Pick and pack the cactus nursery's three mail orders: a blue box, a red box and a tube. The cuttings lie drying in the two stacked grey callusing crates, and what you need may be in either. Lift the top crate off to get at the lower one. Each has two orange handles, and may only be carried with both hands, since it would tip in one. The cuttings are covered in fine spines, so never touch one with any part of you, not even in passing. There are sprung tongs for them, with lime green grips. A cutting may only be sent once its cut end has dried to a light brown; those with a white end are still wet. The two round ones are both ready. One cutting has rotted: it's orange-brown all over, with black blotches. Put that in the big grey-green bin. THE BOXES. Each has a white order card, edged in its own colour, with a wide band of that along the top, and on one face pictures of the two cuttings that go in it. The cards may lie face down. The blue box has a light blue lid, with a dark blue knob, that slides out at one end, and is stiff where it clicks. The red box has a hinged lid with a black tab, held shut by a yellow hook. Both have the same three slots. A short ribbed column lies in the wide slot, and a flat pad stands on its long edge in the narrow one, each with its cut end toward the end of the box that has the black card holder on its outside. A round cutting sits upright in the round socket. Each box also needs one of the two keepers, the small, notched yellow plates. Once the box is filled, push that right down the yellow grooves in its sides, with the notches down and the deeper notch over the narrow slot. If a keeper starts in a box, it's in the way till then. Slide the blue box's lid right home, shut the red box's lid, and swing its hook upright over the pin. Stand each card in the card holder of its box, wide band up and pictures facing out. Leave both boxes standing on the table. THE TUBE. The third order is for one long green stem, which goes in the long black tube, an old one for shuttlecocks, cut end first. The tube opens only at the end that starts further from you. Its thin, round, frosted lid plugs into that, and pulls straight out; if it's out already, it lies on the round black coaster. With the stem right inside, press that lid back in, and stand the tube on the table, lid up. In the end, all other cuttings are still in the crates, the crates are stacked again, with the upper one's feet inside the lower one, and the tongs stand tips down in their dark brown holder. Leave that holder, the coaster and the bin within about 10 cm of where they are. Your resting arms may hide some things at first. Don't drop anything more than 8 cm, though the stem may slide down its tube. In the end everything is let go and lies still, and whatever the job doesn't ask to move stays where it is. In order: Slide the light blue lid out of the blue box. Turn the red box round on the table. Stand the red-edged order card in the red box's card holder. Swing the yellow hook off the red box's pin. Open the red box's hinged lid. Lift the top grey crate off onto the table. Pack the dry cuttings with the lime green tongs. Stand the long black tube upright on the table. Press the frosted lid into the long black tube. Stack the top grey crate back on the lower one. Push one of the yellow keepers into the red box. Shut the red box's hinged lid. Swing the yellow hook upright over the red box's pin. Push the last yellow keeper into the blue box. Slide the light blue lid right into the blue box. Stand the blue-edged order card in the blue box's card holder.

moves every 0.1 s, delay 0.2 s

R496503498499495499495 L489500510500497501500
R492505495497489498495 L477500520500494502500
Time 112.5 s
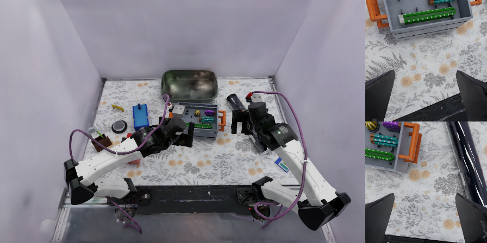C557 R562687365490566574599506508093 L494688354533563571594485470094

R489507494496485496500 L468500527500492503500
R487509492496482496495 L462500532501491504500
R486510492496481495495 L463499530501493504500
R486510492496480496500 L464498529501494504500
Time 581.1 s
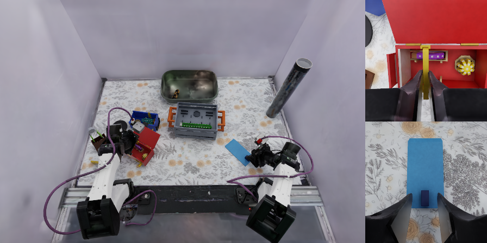C557 R578729348445553565577501564039 L433725360522576561585516449008

L501493504498502495492
L501494504499502495492
L501494504499502494492
L501494504499502494492
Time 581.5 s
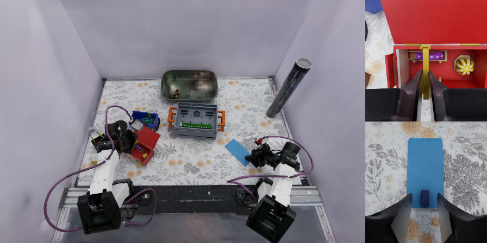C557 R578729348445553565577501564039 L433726360525578558585510449008

L501494504499502495492
L501494504499502495492
L501494504500502496492
L501495504500502496492
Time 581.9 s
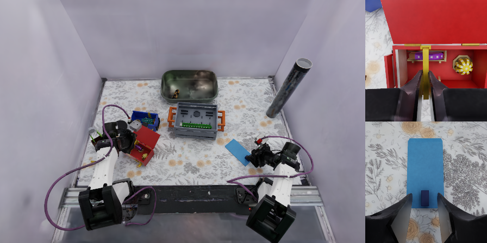C557 R578729348445553565577501564039 L432727360529578556586505449008

L501494504500502497492
L502493504
L501492504
L501492504
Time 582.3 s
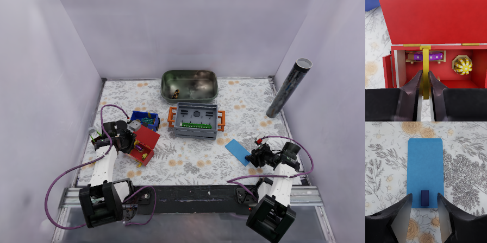C557 R578729348445553565577501564039 L432727360530578554586502449008

L501492504
L502492504
L502494504
L501496504
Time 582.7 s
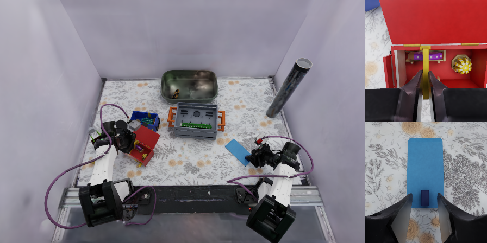C557 R578729348445553565577501564039 L432726360531578554585502448008

L501498503
L501498503
L501498503
L501498503
L501498503
L501498503
L501498503
L501498503
L500498503
L500499502
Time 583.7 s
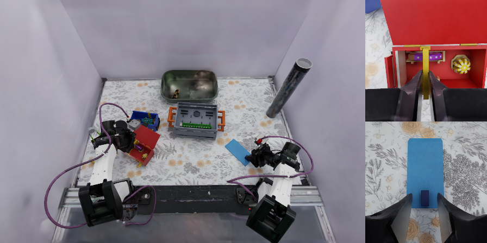C557 R578729348445553565577501564039 L433726361532578554585501448008

L500499502
hold
hold
hold
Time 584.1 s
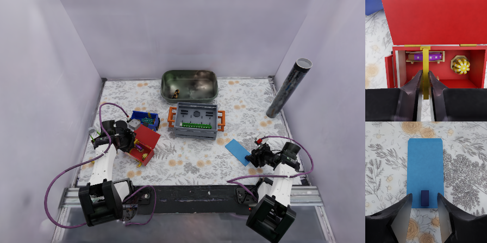C557 R578729348445553565577501564039 L433725361533577555585501447008

L499503500
L499505500
L499508499
L500511498
L500514497
L500517495
L499519494
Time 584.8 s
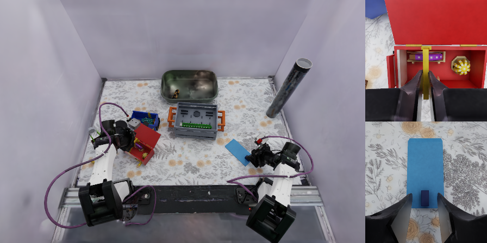C557 R578729348445553565577501564039 L433725363533576557585503447008

L499520492497499500492
L500519492496500500492
L500519491496499500492
L500518491496499500492
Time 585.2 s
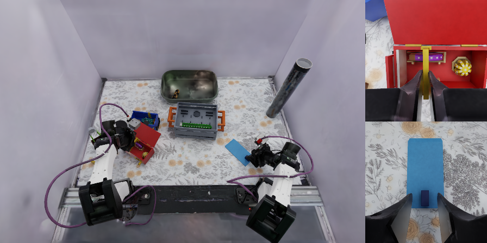C557 R578729348445553565577501564039 L433726363533575557585504447008

L499518490496499500492
L500516490496499500492
L499515490496499500492
L499515490496499500492
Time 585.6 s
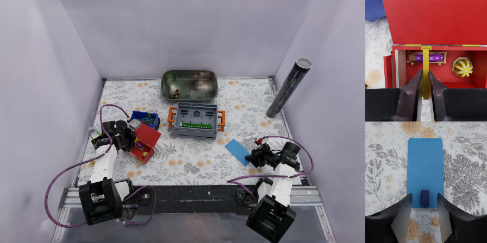C557 R578729348445553565577501564039 L433727364533575558585504447008

L499515490496499500492
L499513490495499500492
L500510490495499500492
L500507491495499500492
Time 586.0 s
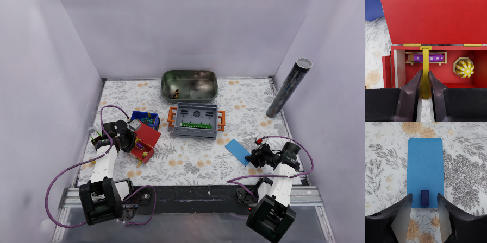C557 R578729348445553565577501564039 L433729363533575558585504447008

L500507491496499500492
L499505492496499500492
L500504493496499500492
L500502495
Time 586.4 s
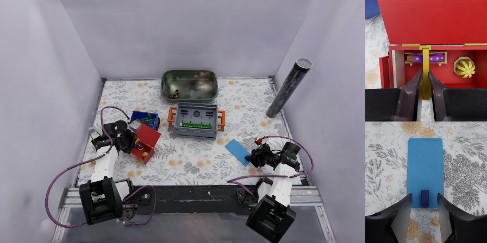C557 R578729348445553565577501564039 L433730362533575557585503447008

L500501497
hold
hold
hold
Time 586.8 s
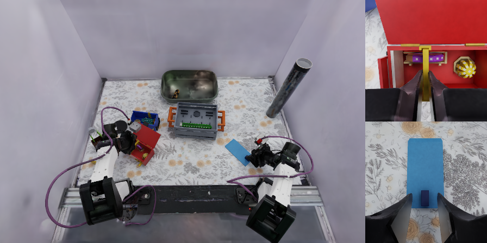C557 R578729348445553565577501564039 L433731361533577555585501447008

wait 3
L499499501
L499499501
L499499501
hold
L499499501
hold
L499499501
L500499501501501501514
L500499501501501501514
L499499501501500501513
L500497504
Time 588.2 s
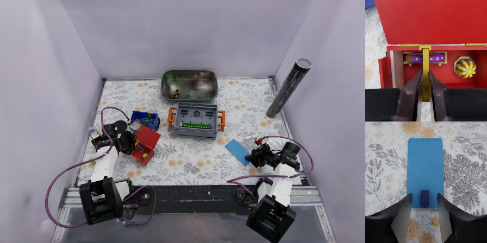C557 R578729348445553565577501564039 L432732360532578554585501448020

L500497505
L501496505503501499500
L500497505503501499500
L501474505502500499500
L502451505
L503447506496495496510
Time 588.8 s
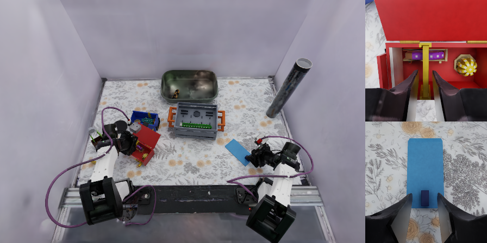C557 R578729348445553565577501564039 L432731360531578554586501448021

L504456502490489493510
L507480494481484490517
L508495490476481489511
L508497493476479490517
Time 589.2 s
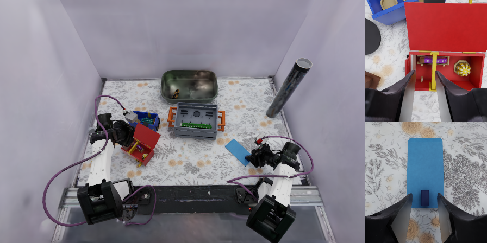C557 R578729348445553565577501564039 L432715366531577556588499453033

L506493496477477492510
L505492499479476493513
L505492500479475494507
L505494500479474495508
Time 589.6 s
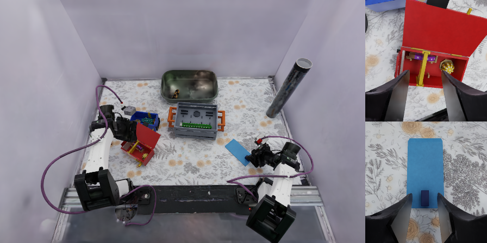C557 R578729348445553565577501564039 L434713367529584545594484471051

L505494500479474496500
L505494501479474496500
L505495501479474497500
L505496502479474498500
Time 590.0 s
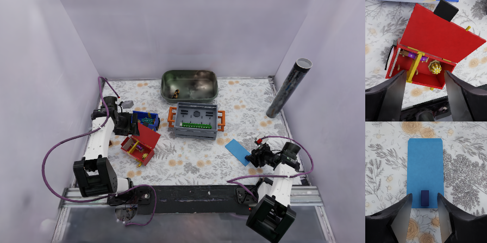C557 R578729348445553565577501564039 L435711370524590536597476494058

L506497503480473499500
L506498503480473501500
L506498503481473502500
L506499504481473503500
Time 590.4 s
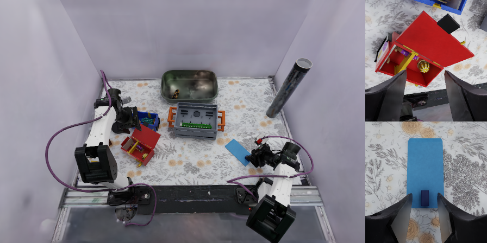C557 R578729348445553565577501564039 L437709373520595526595475519058

L505500504481472504500
L505501504482472505500
L505502504482472506500
L505503504483472507500
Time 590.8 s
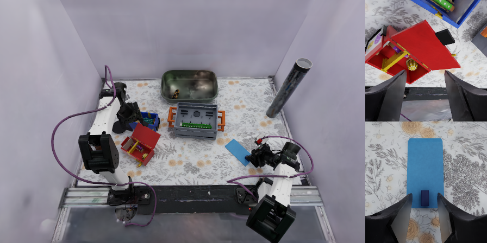C557 R578729348445553565577501564039 L439709378513598516588481543058

L505503505483471508500
L504505503484472509500
L503505501485475509500
L502504498487478509500
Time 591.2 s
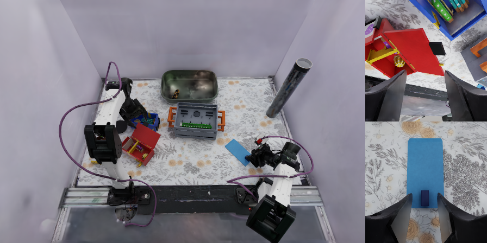C557 R578729348445553565577501564039 L443710383507600507576490565058

L499502495490484507500
L498502494491486507500
L498502495491488507500
L499504497491487508500
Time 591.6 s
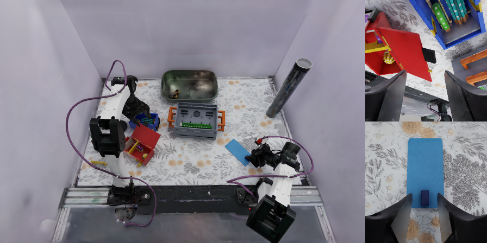C557 R578729348445553565577501564039 L444711385502600501565498576058

L500505498491487508500
L499505495491489507500
L497502492493492506500
L496500491494495505500
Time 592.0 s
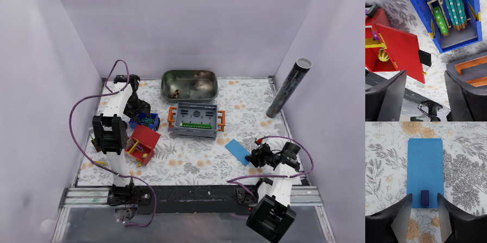C557 R578729348445553565577501564039 L445712388499600497557503582058

L496500490494497505500
L496499490495498504500
L496500490495498504500
L496501491496499504500
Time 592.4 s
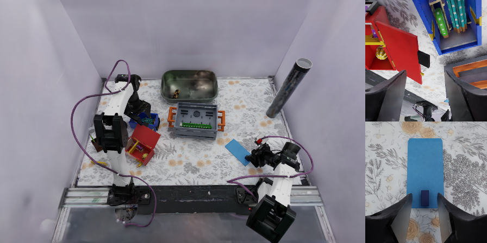C557 R578729348445553565577501564039 L445712388497600495554505584058

L497501493497499503500
L498501496
L499501498
hold
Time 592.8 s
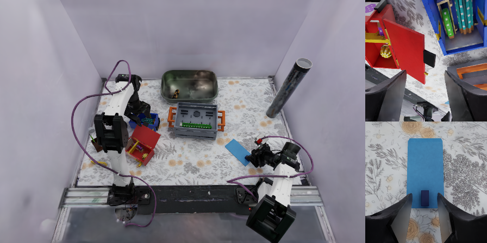C557 R578729348445553565577501564039 L445712386494600492553510585058

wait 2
L501512498
L501523496
L500530496
L500527499
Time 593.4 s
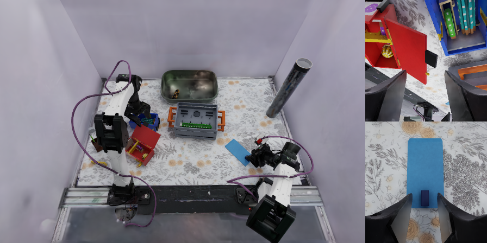C557 R578729348445553565577501564039 L444714384494599490552512584058

L497507499508500497500
L494491495511500495500
L491476490515500493488
L490464489519501491488
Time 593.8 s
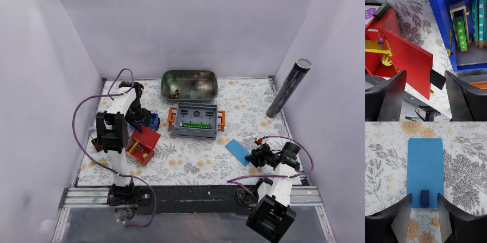C557 R578729348445553565577501564039 L444723381493599486552515584058

L487463485520501490481
L486469481518502489490
L486476479518503488482
L486480478519504488489
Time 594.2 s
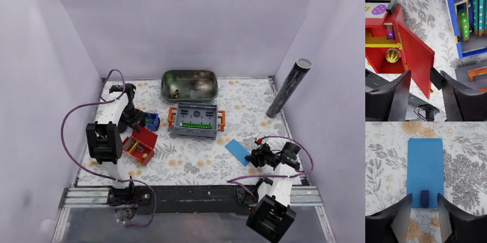C557 R578729348445553565577501564039 L440713376500600502550498586038

L487485478521505487485
L488488478523505487493
L488495480522506488500
L488500482521506489500
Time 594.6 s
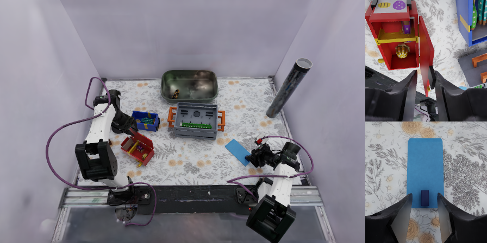C557 R578729348445553565577501564039 L434709366510598516547482586021

L490506485521507490508
L490510486522507490508
L492513488523507491512
L492514491524508491507
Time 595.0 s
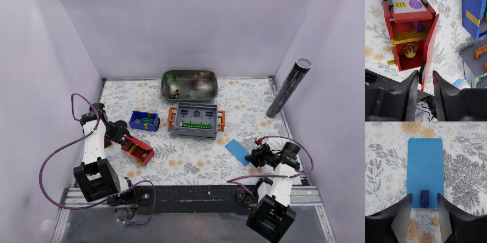C557 R578729348445553565577501564039 L429712357519594528543467584028

L494517495525508492512
L495520497525508492508
L497522501526508493512
L498522505527508494507
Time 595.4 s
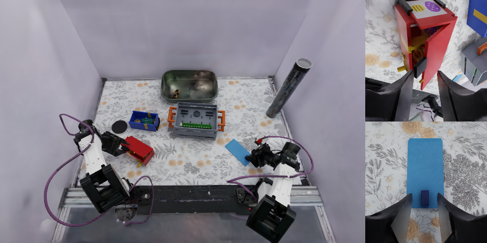C557 R578729348445553565577501564039 L426720350527588539538453580041

L496518505526507496508
L494514503524507497500
L494506505519506499500
L491490498515506501500
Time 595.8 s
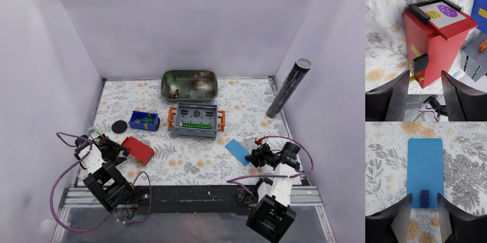C557 R578729348445553565577501564039 L425729348534579551534440572051

L490475490513506502500
L491475491511505501500
L495478496510505501500
L503486502510506501500
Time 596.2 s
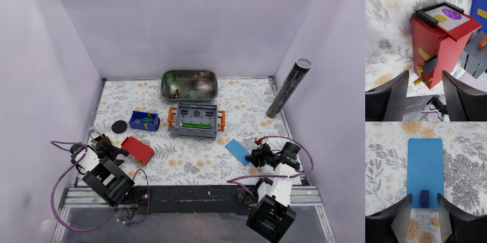C557 R578729348445553565577501564039 L420727344534577555534436569051

L504489504509505500500
L502490506509504500500
L501490507509503501500
L500491507508502501500
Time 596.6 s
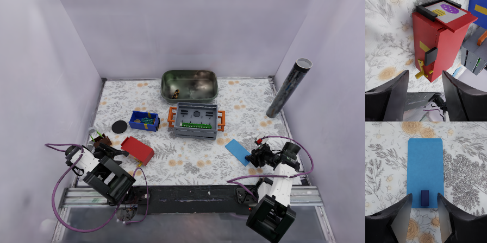C557 R578729348445553565577501564039 L421726343535576555536435566051

L499493506506501501500
L498494505504501501500
L498497503
L498499501
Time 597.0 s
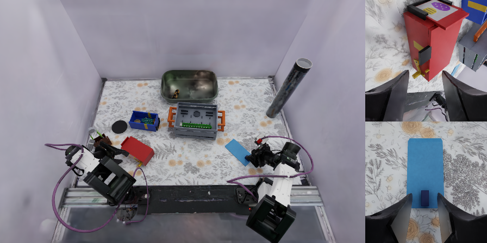C557 R578729348445553565577501564039 L421724345537572559538431561051

hold
hold
hold
hold
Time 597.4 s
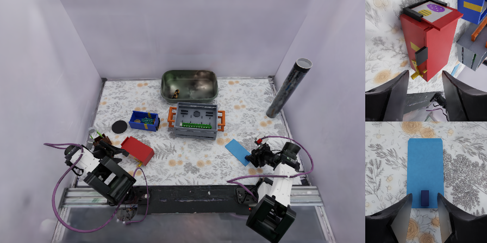C557 R578729348445553565577501564039 L421723345537572560539430560051

hold
L503496497494505502500
L506490495489511504500
L508486493484517507500
L511487490481520508500
L512493485478520508500
L512497482478519509500
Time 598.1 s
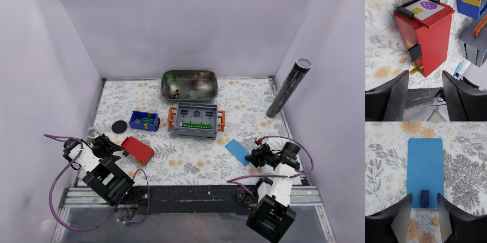C557 R578729348445553565577501564039 L421718347539577550550437559051

L510500481478519511500
L509502481479520513500
L507504481481520516496
L505505482482520517500
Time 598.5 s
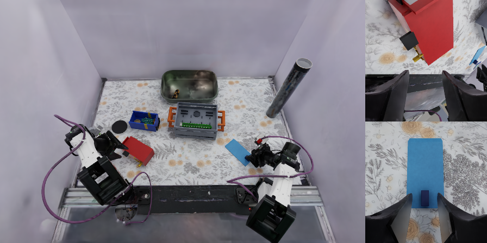C557 R578729348445553565577501564039 L426715345540587529567451555051

L503506482484519519494
L502505484485518520500
L501505485487517521500
L500504486489517522500
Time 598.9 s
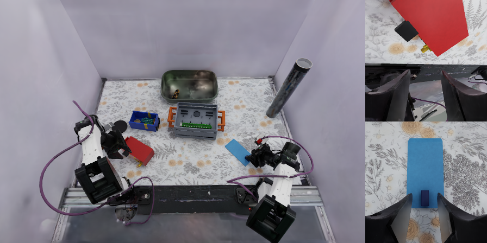C557 R578729348445553565577501564039 L429715343531594511585467541045

L499503488491516523500
L498502489493515524500
L498501490496515525494
L497500491499515525494
